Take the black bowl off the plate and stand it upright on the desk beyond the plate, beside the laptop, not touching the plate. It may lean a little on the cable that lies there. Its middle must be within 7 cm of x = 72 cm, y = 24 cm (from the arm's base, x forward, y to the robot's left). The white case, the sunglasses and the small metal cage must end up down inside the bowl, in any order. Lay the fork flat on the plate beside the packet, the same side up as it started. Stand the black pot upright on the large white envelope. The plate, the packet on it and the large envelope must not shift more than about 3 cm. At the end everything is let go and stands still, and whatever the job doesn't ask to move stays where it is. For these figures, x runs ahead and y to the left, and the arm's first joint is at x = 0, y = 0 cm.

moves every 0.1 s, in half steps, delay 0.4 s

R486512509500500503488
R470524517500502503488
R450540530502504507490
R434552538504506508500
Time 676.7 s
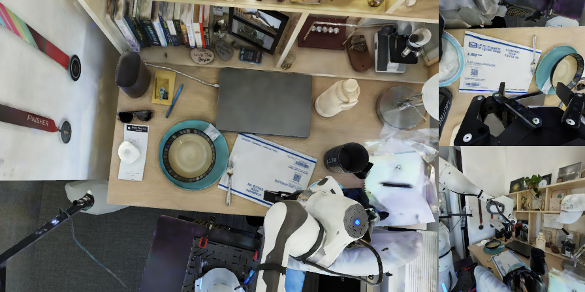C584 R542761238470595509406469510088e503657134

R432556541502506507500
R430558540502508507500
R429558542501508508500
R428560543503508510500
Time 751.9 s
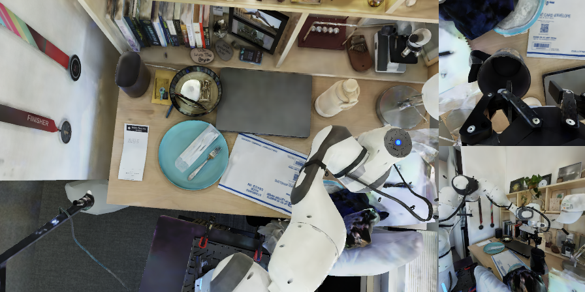C584 R597776270499600499405499531068e518668190

R498532496500498500460
R498510496500500500464
R497496498502500501473
R497494498502500501482
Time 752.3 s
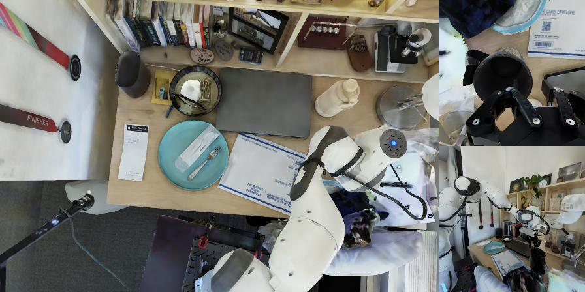C584 R597782271499600500405500531041e518670192

R497494498502500501491
R494496498500500500492
R494496498500498500492
R492476497
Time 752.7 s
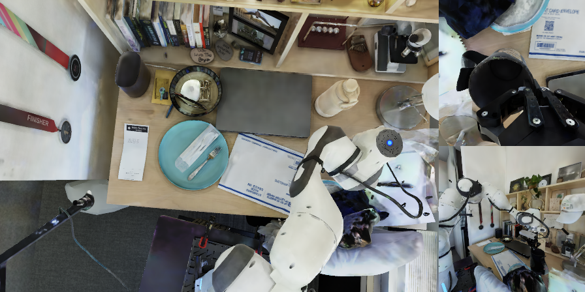C584 R597785271499600499405500531009e519671194

R492456497
R482420497
R471388496
R444398498
R421420499
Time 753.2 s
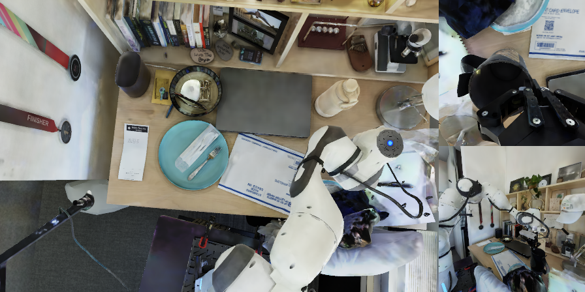C584 R597785271499600500405500531008e519670193

R404448498
R393476493494504498492
R391490486494504498492
R392496482494504498492
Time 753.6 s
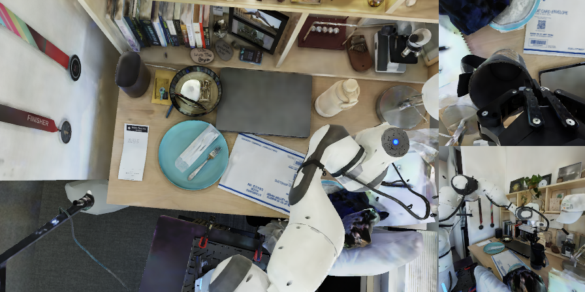C584 R594773273499600502404498529008e517667188

R426494479
R429492475
R428492469
R416494465501504496492
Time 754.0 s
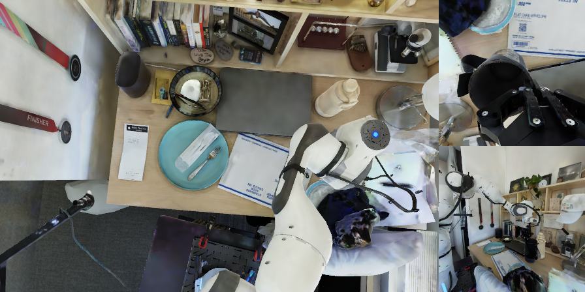C584 R579769276498600501404498529008e512663183

R433494470
R429494465
R427494458501504496492
R419496452501504496492
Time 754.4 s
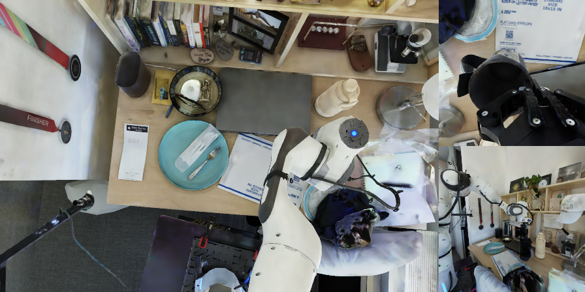C584 R567770274497600499404498529008e510661178

R435494459502502494492
R434496458502502494492
R431500456502504494492
R420502450501504496492
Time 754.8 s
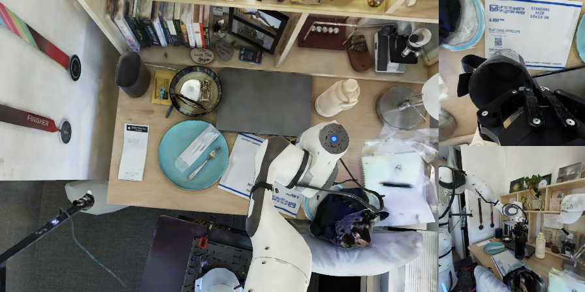C584 R556770271497600499404497529008e508659172

R438502459
R445514464
R457526471504504495492
R460534473502504494492
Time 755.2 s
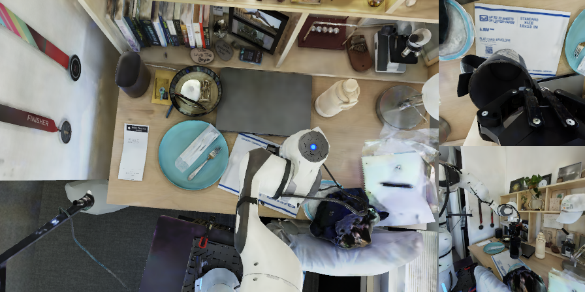C584 R545771267497600499404498529008e506657164

R465534477502504494492
R472524481501502496492
R481520486
R490516490
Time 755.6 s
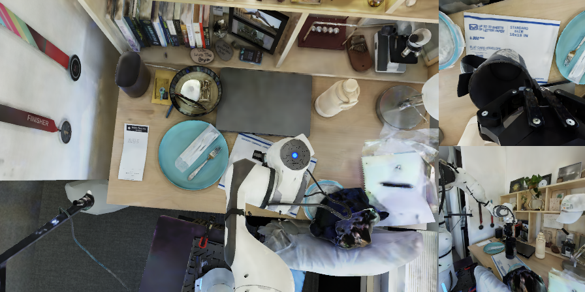C584 R536774263497600499404497529008e505656160

R493514492502504494492
R494514495501504496492
R494516495501504496492
R495516496
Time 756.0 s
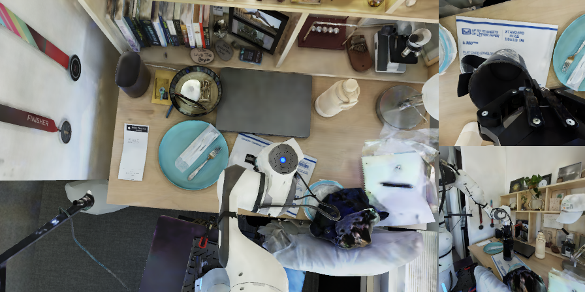C584 R532779261497600499404498529008e505656159

R494518498
R496514499
R499510502
R502506501
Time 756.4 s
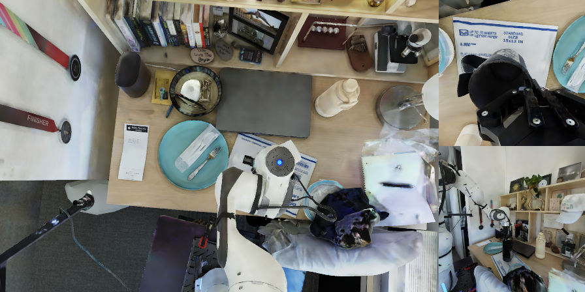C584 R530781260497600500404498529008e505656159

R502504501
hold
hold
hold
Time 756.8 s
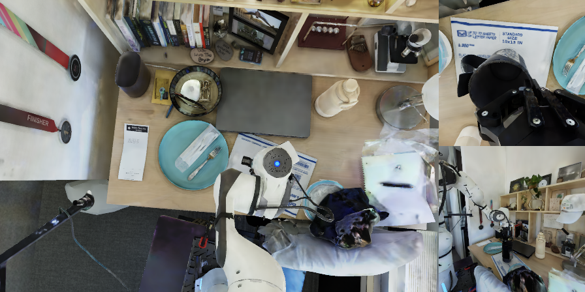C584 R529783259498600500404498529008e504656160

hold
R506500499
R506500499
R506500499
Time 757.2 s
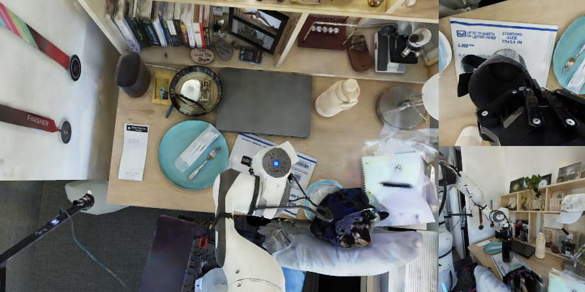C584 R529783260498600500405498530008e504656160

hold
hold
hold
hold
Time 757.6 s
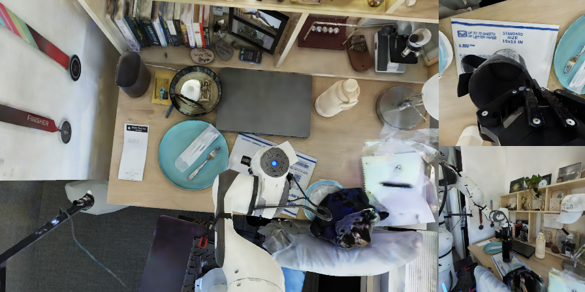C584 R530783260499600500405499531008e504656160

R499498502500498500540
R500496500500498500540
R500494500500500500540
R500494500500500500537
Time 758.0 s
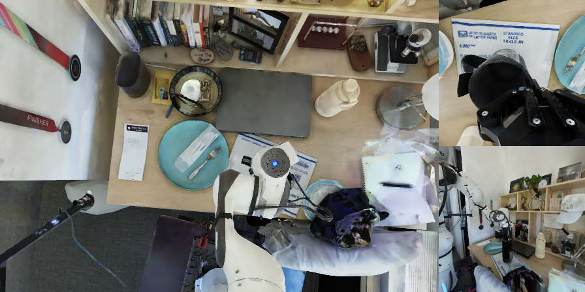C584 R530783259499600500405499531008e505656160

R500480500500500500528
R498466499500500500519
R498440496499500502511
R497420490
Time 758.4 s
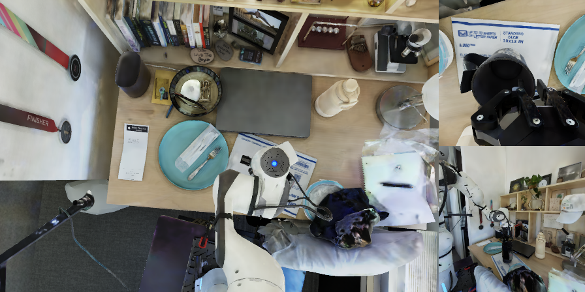C584 R530783260500600500405500531033e505656160

R494404481
R491394476
R489404472
R488418469
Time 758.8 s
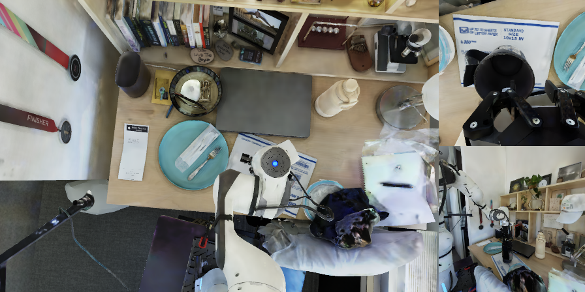C584 R530779261500600502405500530056e505656158

R489448474
R491472478
R493488482493500500500
R494496485493500500500
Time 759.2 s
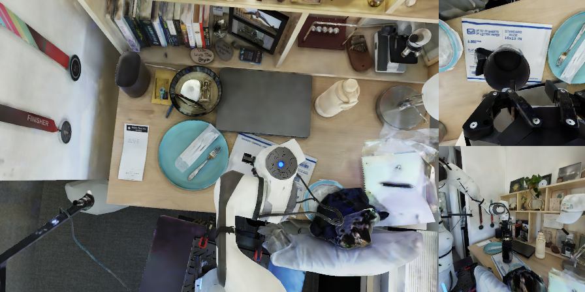C584 R530765260499600502405499530057e505655150

R492498487493500500500
R494496491
R499496494
R502496497
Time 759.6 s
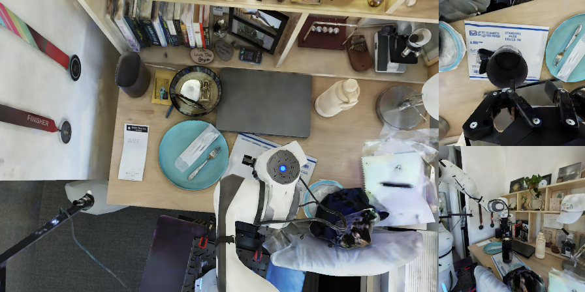C584 R530761259499600502405499530057e505655146

R504498498
hold
hold
hold
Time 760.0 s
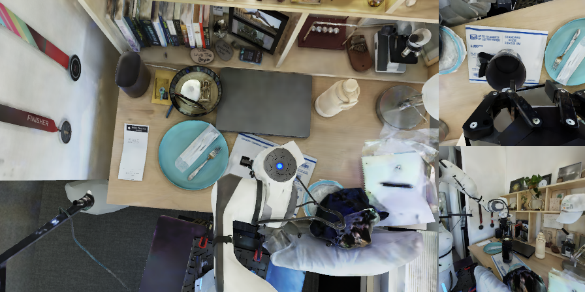C584 R529761257499600500405499530057e505655146

hold
hold
hold
hold
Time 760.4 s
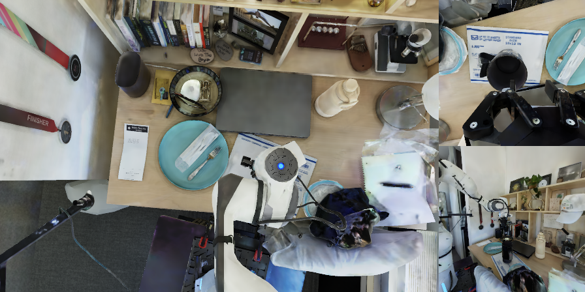C584 R529760257499600499405500530057e504655146

hold
hold
hold
hold
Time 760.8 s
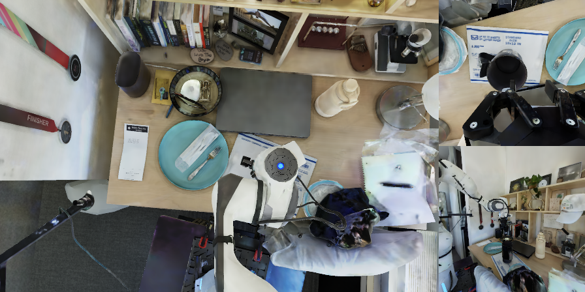C584 R529760257499600499405500530057e504655146

hold
hold
hold
